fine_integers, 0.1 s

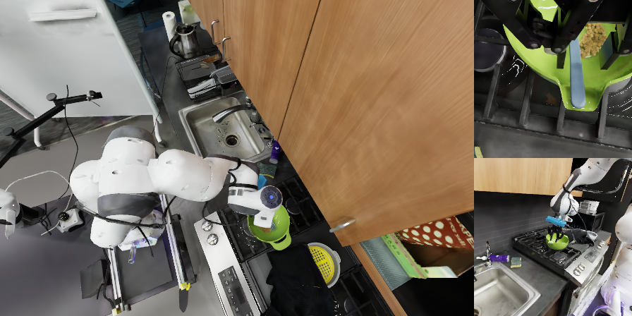R 495 -124 318, 6 15 -99, -98 -20 -9, 42. Camera 293 -342 1357, 17 42 -89, 93 -37 0
49492,-12374,31754,-23148,18805,767,4174

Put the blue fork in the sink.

50205,-12152,30624,-23076,18785,813,4210
